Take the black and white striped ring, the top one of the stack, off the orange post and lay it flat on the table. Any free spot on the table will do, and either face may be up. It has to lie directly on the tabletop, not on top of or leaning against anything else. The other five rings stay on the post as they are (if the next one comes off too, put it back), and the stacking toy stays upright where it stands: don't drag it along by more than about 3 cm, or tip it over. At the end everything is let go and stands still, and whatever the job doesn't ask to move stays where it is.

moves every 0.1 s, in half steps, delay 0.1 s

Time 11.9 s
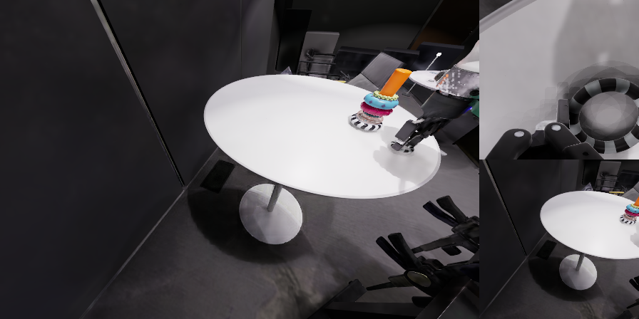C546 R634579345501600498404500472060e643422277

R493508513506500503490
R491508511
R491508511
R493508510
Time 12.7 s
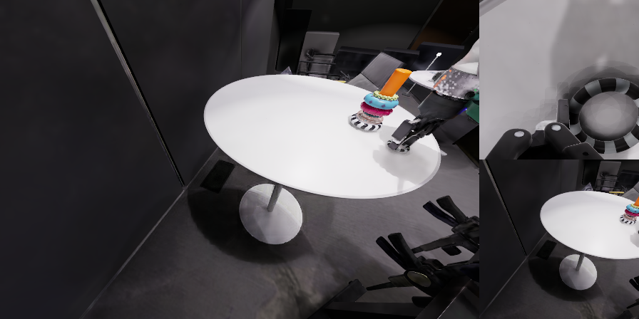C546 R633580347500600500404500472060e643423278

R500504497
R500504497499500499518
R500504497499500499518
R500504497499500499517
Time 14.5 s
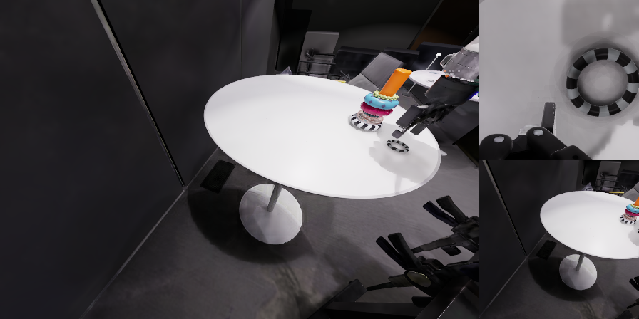C546 R633569351499600502404500472078e644419272

R509472469
R507496470494500497500
R507506473494500497500
R507504479494500497500
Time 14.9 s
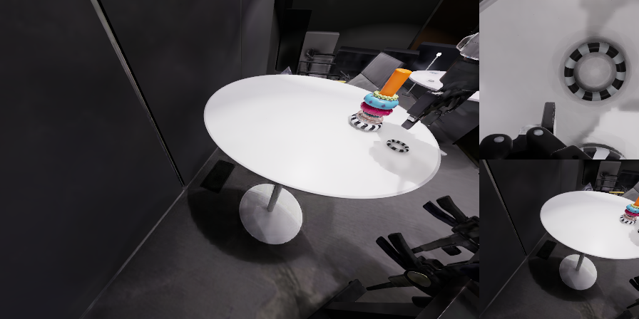C546 R633562349499600502404500472078e645415266

R506502486
R504498493
R503496497
R503496500
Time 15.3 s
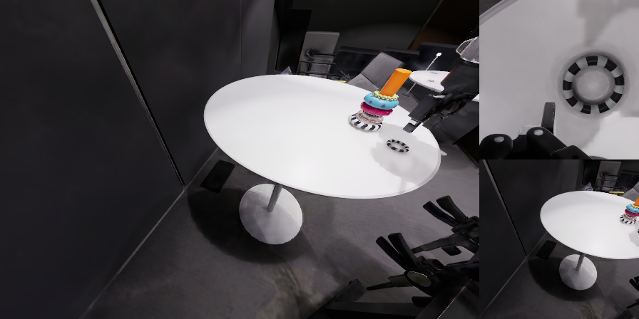C546 R633563347499600500404499472078e645415266

R503496500
hold
hold
hold
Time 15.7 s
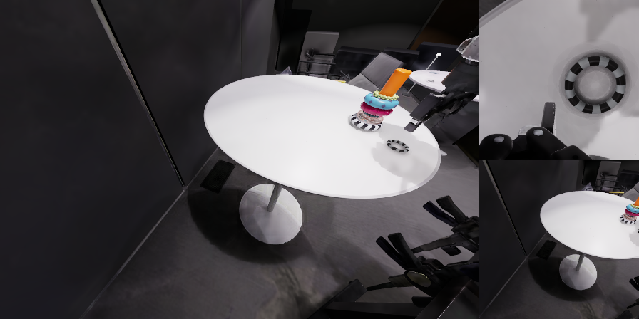C546 R633563347500600500404500471078e645415265

hold
hold
hold
hold
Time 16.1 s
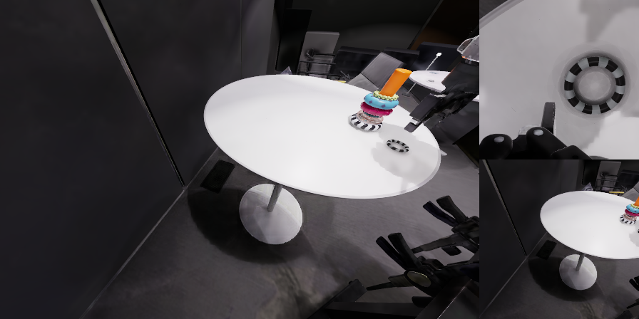C546 R633563347500600500404500472078e645415265

hold
hold
hold
hold
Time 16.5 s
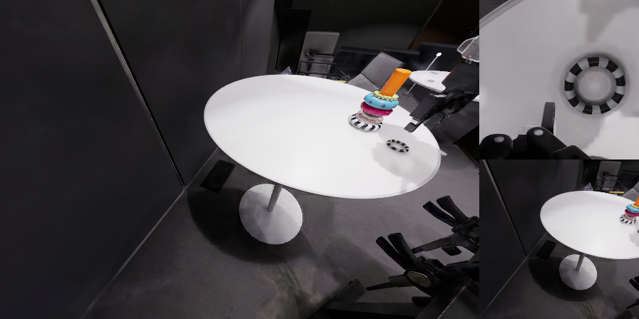C546 R633563347500600500404500472078e645415265

hold
hold
hold
hold
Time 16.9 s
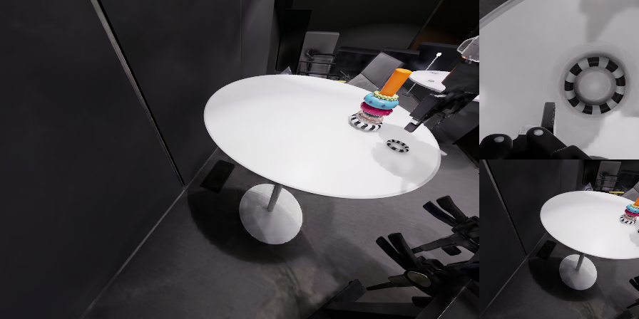C546 R633563347500600500404500472078e645415265

hold
hold
hold
hold
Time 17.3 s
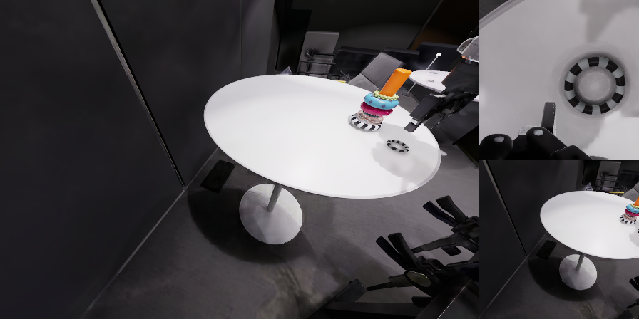C546 R633563347500600500404500472078e645415265

done
